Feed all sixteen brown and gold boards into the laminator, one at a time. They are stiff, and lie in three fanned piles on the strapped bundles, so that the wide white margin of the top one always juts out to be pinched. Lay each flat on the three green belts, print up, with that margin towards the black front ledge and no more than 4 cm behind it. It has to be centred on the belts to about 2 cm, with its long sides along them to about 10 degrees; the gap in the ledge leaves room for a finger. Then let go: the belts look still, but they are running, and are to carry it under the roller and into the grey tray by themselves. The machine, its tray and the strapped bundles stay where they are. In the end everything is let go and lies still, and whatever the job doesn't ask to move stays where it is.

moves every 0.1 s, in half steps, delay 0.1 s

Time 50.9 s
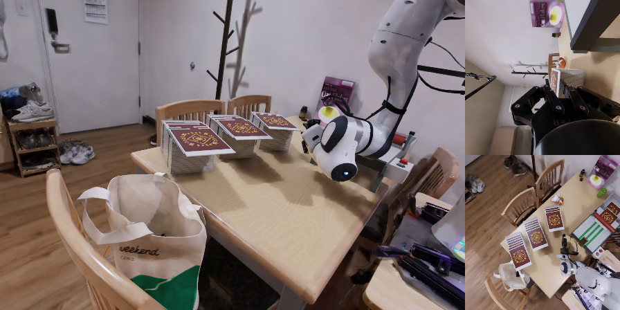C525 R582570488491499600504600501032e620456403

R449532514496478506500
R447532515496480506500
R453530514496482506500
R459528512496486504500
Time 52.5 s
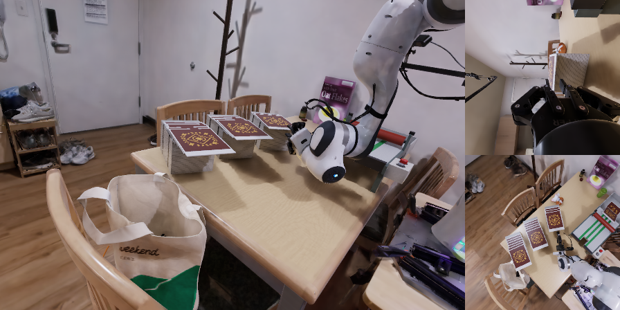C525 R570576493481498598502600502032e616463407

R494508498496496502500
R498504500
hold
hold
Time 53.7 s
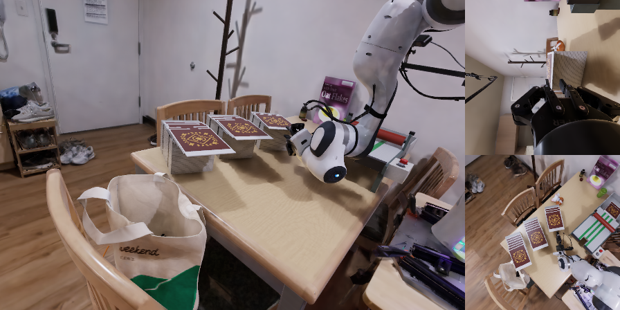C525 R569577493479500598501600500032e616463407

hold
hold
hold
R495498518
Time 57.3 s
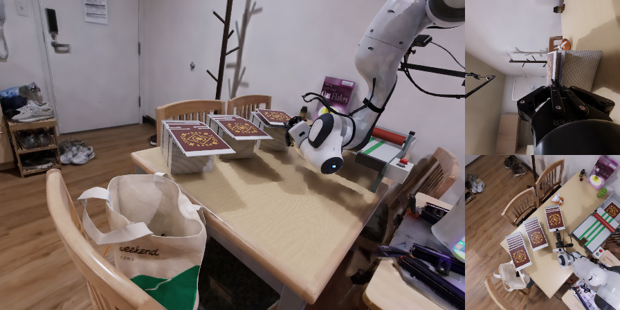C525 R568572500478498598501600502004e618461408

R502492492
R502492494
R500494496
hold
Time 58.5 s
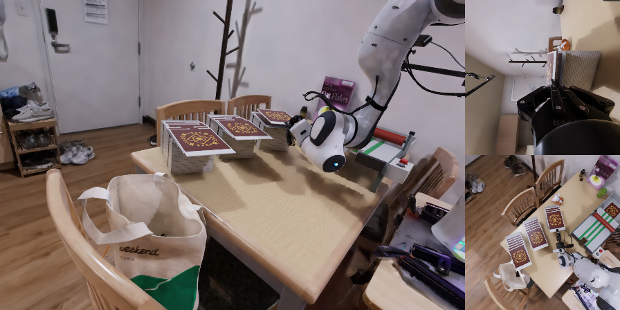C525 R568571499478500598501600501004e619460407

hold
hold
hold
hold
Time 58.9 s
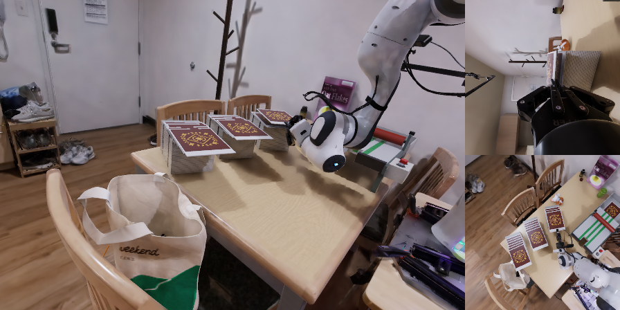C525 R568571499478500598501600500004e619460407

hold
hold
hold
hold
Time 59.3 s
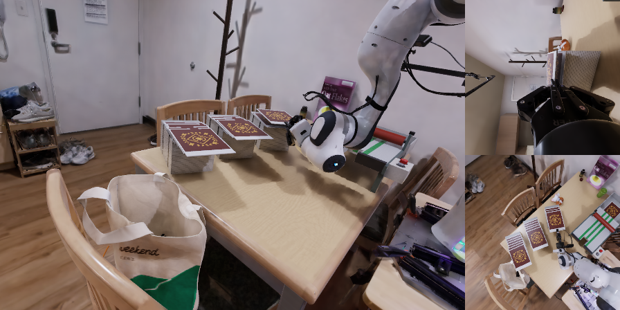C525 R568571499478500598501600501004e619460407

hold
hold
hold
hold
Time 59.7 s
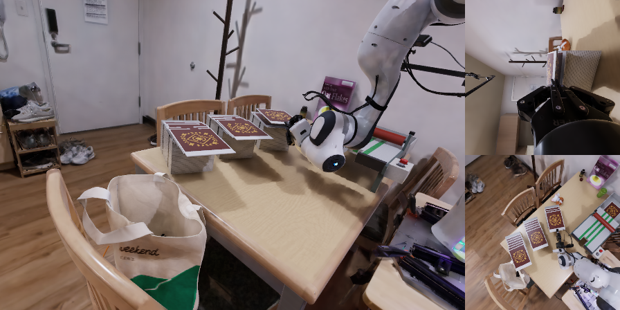C525 R568570499478500598501600501004e619460407

R525496487500512500497
R551488474500522502497
R568482461502530502497
R576470452504534502497
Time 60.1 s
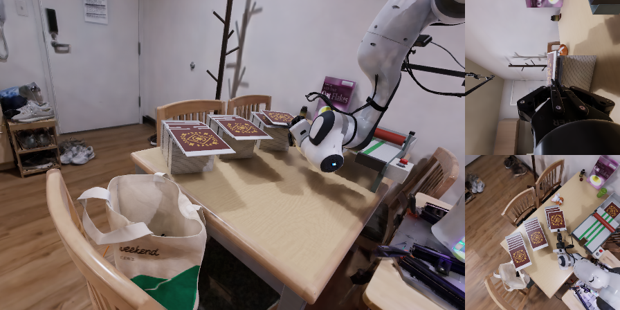C525 R573572498488501599500600499004e619459406

R585464446506536500497
R591462446506536498497
R593462448506536498497
R595462449506536498497
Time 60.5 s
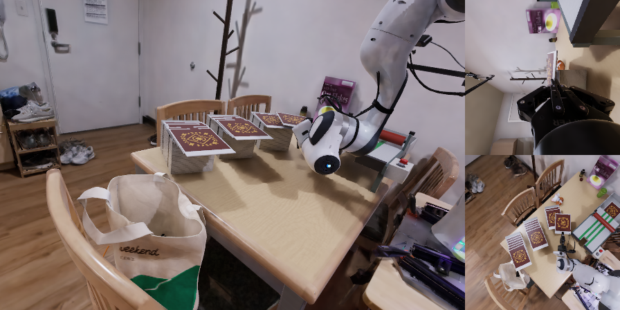C525 R583570492506502600499600498004e619458403

R595462451506536498497
R595462451506536498497
R595464451506538496497
R594464453504538496497
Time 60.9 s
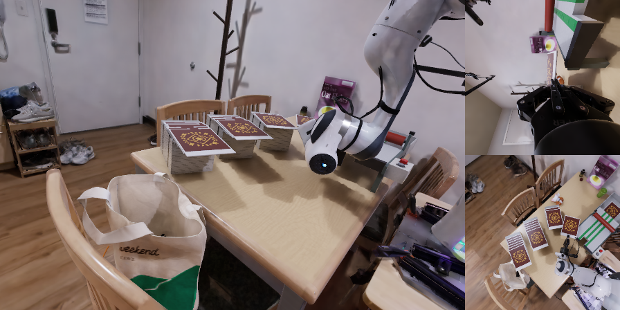C525 R598568484529502596499600498004e620456401

R592466454504538496497
R592468454504538496497
R594472457506538496497
R596474459506538496497
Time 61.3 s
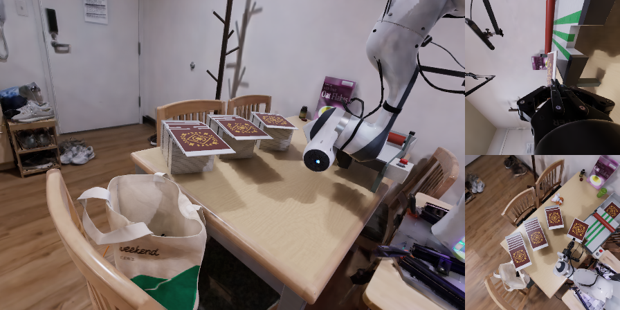C525 R611567478549503587499600498004e621455400

R598484465504538494497
R598490471504538496497
R595506487504534496497
R588518498506530496497
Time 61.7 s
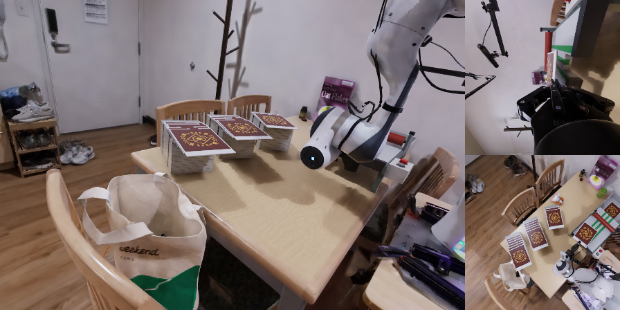C525 R623568472565503576499600496004e621455402

R568516505506522496497
R551524515508512496497
R535526520508506496497
R527528521508504498497
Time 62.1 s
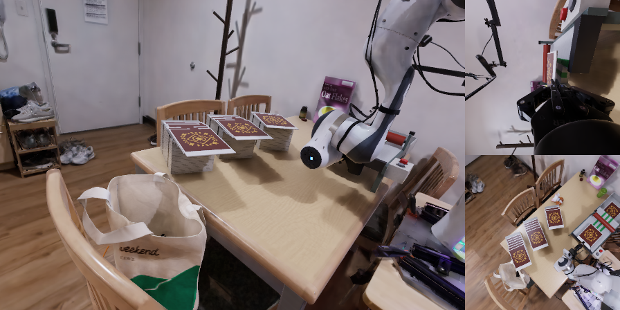C525 R631571473571503570500600496004e620457405

R523526523508502498497
R517520521508500500497
R513518521508498500497
R511516521506496500497
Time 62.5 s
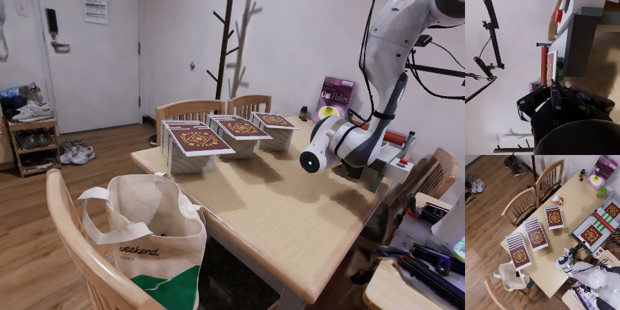C525 R634575474573502568501600496004e618461407

R509516520506496500497
R509518522506496500497
R509518522508496500497
R509514522508494500497
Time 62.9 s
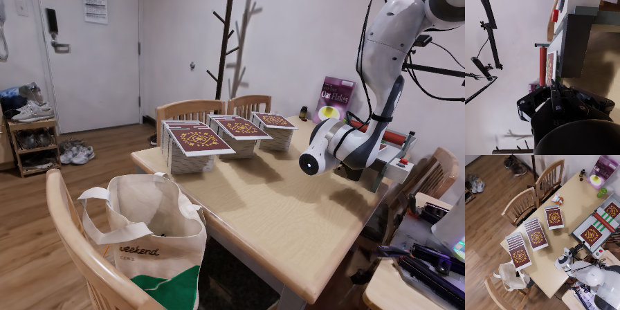C525 R635577474574502568501600496004e617463408

R507510520508494500497
R507504520506494500497
R505502518506496500497
R505500518506496500497
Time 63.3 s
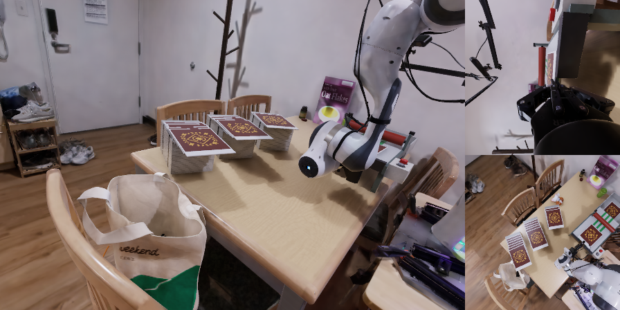C525 R635579475573501568501600497004e616464409

R505498518506496500497
R505500514506496500497
R506500508
R502498504
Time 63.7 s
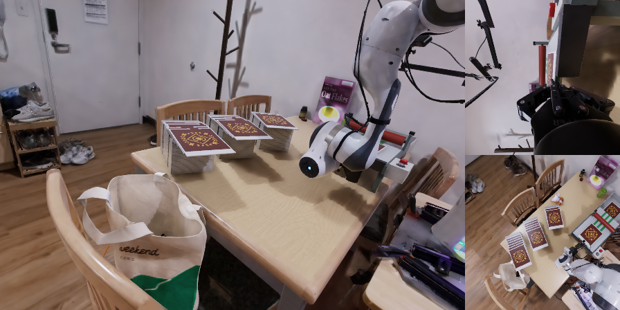C525 R636579477572501569501600499004e617464410

hold
R498496498
R498494498
R498494498
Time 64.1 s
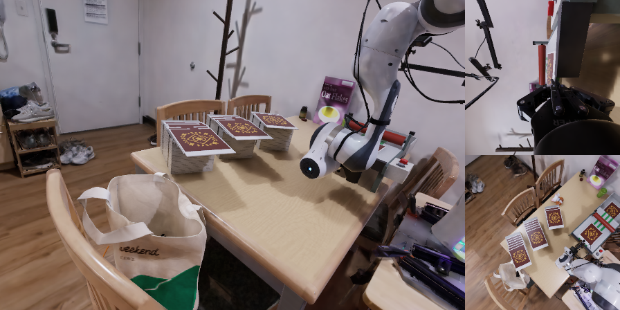C525 R636579477572500569500600499004e616465410

R498494498
R498494498
R498494498
R498496498
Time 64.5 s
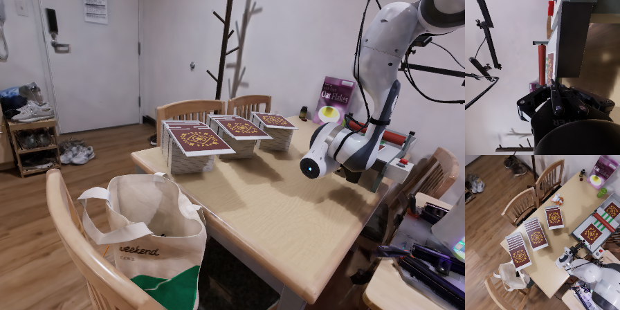C525 R636579477572500569501600499004e616465410

R498496498
R498498498
hold
hold
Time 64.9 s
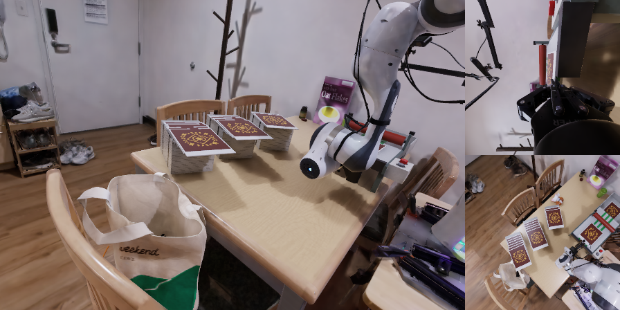C525 R636579477572500570501600500004e616465410

hold
hold
hold
hold
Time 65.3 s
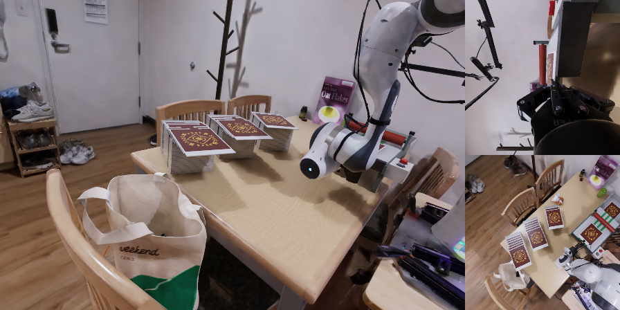C525 R636579477572499570501600500004e616465410

hold
hold
hold
hold
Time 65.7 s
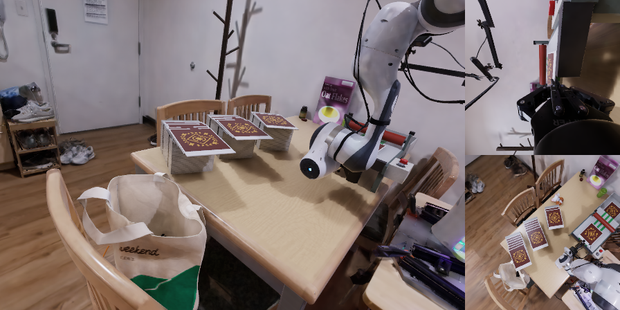C525 R636579477572499570501600500004e616465410

hold
R502498498500500500527
R502498498500500500527
R502500498498500500525
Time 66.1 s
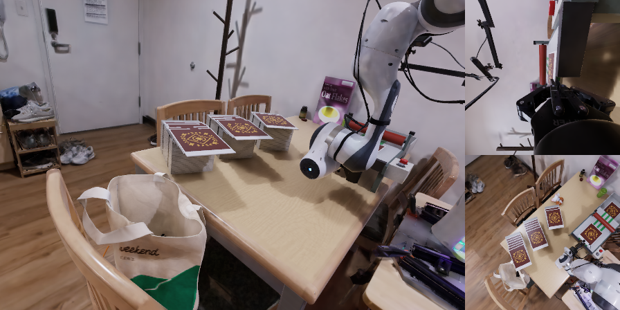C525 R636579477572499570501600500010e616465410

R500500498498500500516
R500500498498500500508
hold
hold
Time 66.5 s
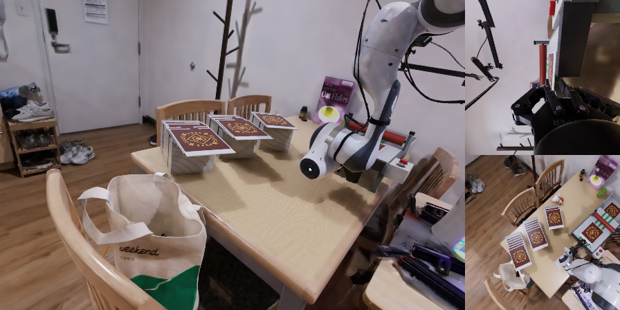C525 R635579477572499570501600500031e616465410

hold
hold
hold
hold
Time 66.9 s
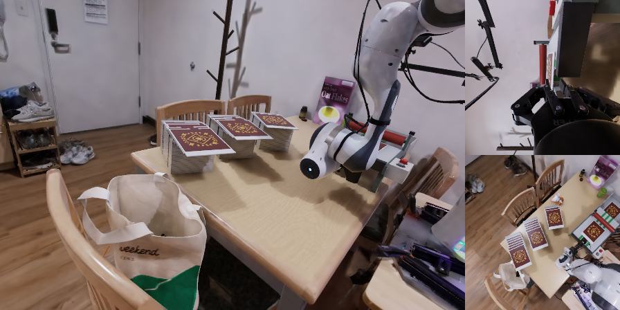C525 R635579477572499570501600500032e616465410

hold
hold
hold
hold
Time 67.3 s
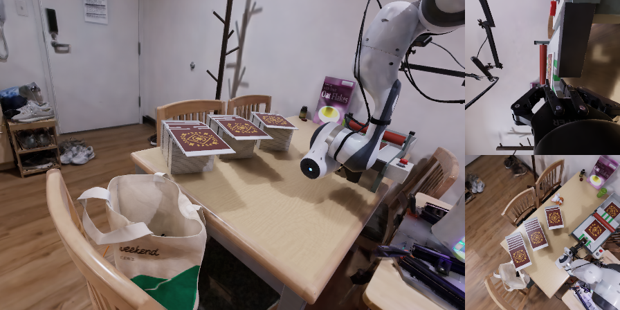C525 R636578477572499570501600500032e616464410

hold
hold
hold
hold
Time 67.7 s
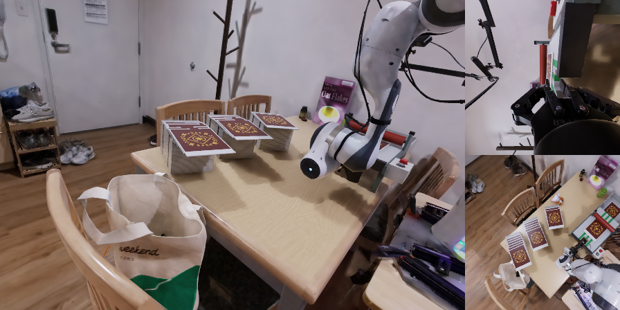C525 R636578477572499570502600499032e616464410

hold
hold
hold
hold
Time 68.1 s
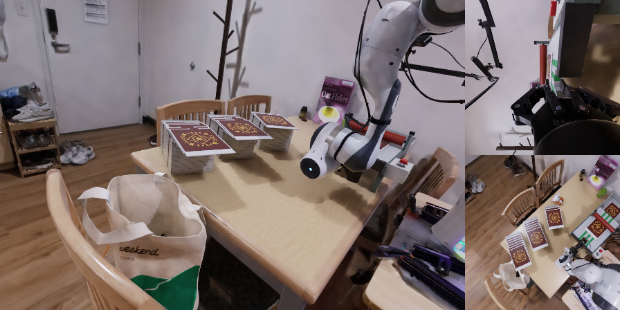C525 R636578477572499570502600499032e616464410

hold
hold
hold
hold
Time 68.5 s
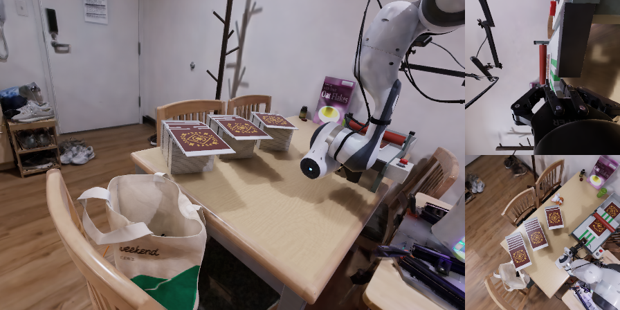C525 R635579477572500570501600499032e616464410

hold
hold
hold
hold
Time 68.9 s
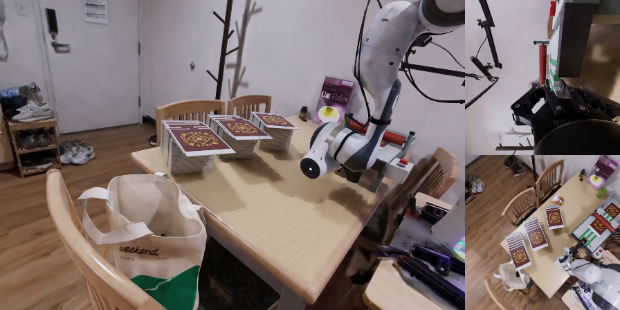C525 R635579477572500570501600499032e616464410

hold
hold
hold
hold
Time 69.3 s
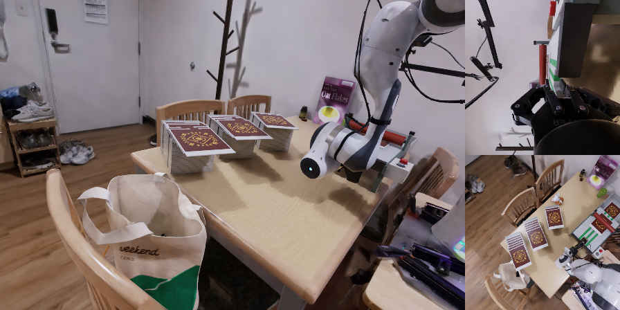C525 R636579477572500570501600499032e617464410

hold
R491494490
R479486479
R464468464
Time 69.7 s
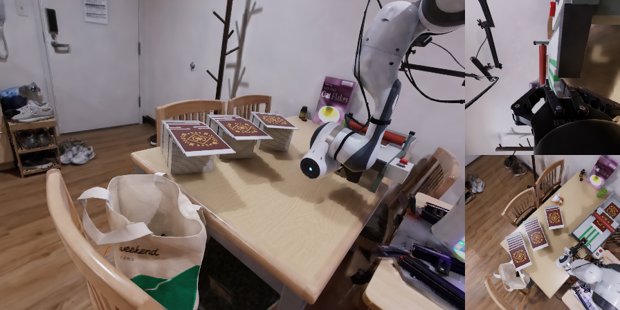C525 R635579476572500569501600499032e617464410

R452448454
R436434459502488498500
R428430464502476496500
R423440484502464496500
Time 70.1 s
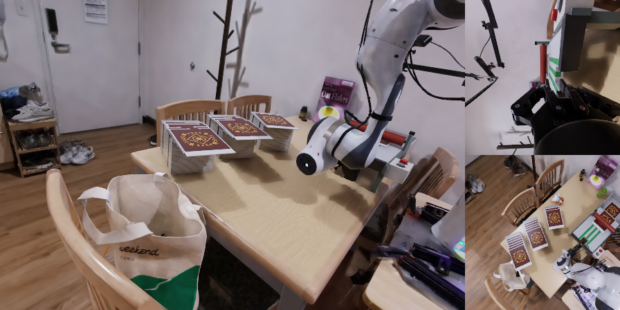C525 R628575471571503571499600497032e617461406

R420450504502454494500
R415464526502448494500
R414478538502444496500
R412492544500444498500
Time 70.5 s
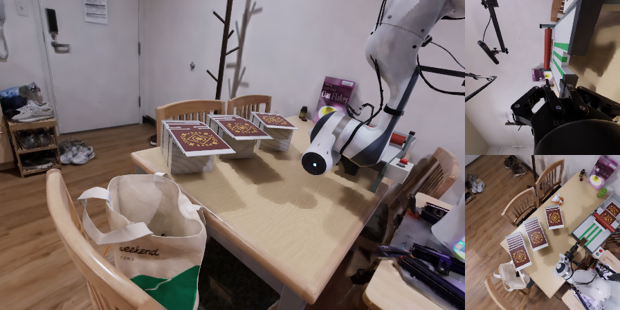C525 R614568472552502585500600497032e620456400

R412498548500444498500
R411502550502446498500
R413506552502446498500
R415510554502448500500
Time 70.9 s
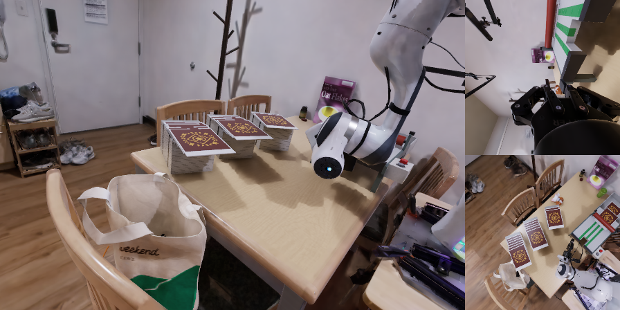C525 R601568479528502596502600497032e621454400

R415514552502450502500
R415518552502452504500
R415522552502454504500
R415528552502456504500
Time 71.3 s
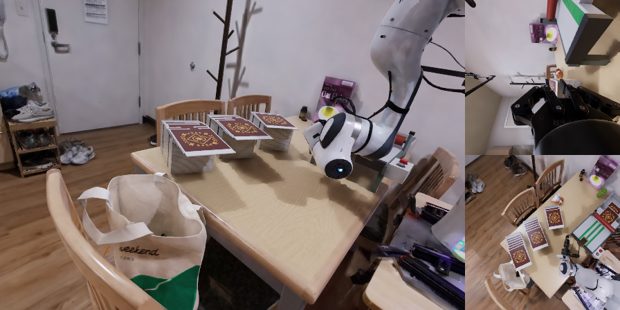C525 R589569486505502600503600498032e621455401

R417532552504460504500
R434530541502472504500
R436534537502478504500
R436534533502480504500
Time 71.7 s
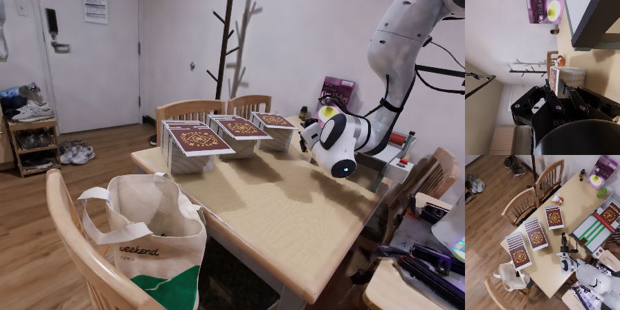C525 R581571492490501599503600499032e621457404

R436532533502480506500
R444530533502484504500
R452530530502488504500
R459528526502492504500
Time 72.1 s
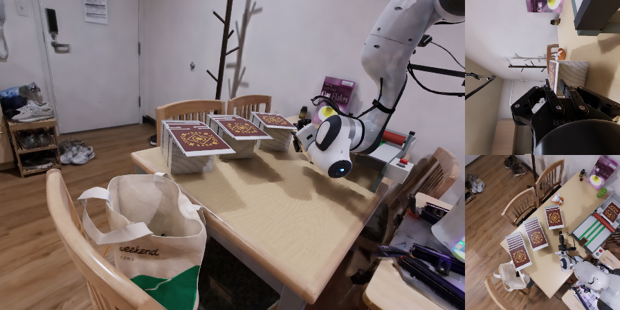C525 R575573495484501599502600500032e619459406

R461526522502492504500
R463526520502492504500
R463526520500494502500
R465526520500494502500
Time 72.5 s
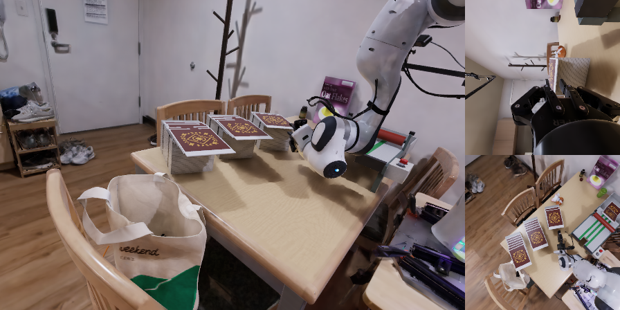C525 R572575496483501599502600500032e617461407

R467524518500494502500
R473520517502494502500
R477518513502494500500
R481518511502494500500
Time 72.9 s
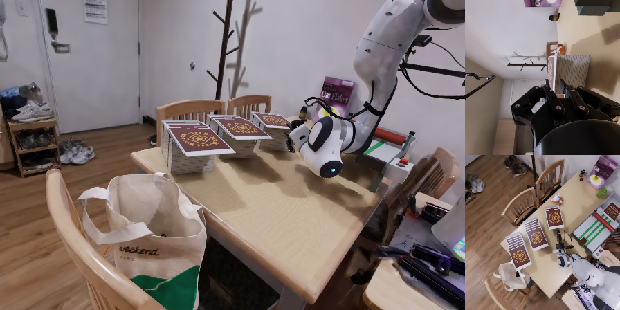C525 R571576497483501599501600499032e617462407

R481516511502494500500
R481514511502494500500
R486514509
R490510506
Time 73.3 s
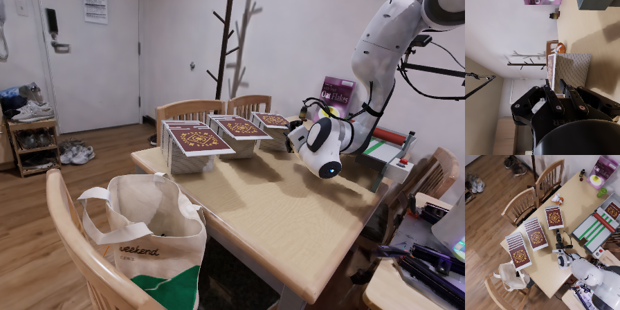C525 R569577498482500598502600500032e616464408

R494506502
hold
hold
R500496498
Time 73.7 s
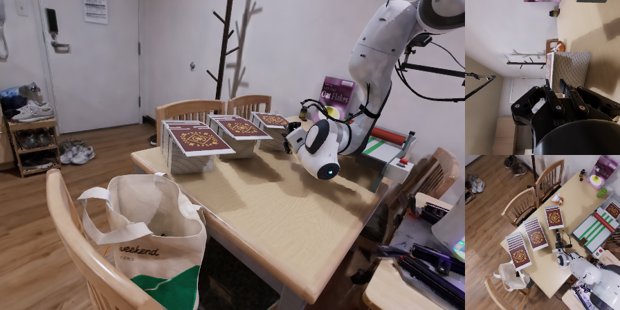C525 R568578499481500598501600500032e615465409

R500496496
R500496496
R500496496
R502496498
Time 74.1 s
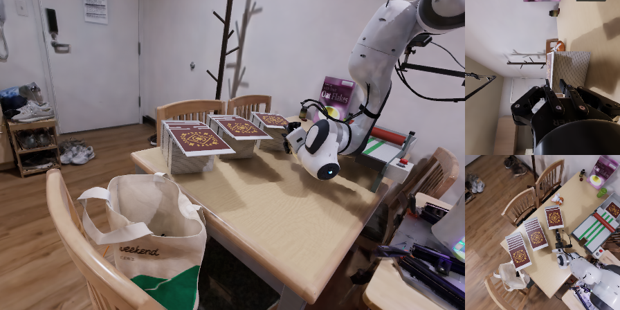C525 R568578499481500598501600500032e615465409

R502496498
R504496498
R502496498
R502496498
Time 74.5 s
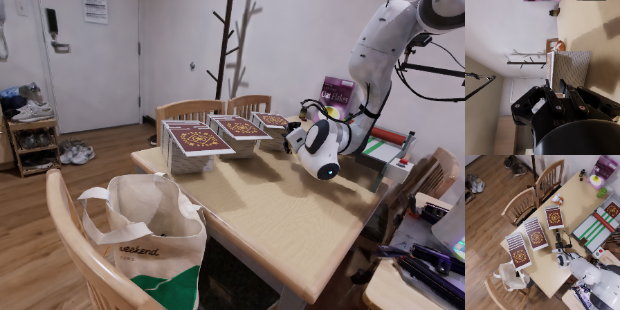C525 R568578499481500598501600500032e615465408

R502496498
R502496498
R502496498
R502496498
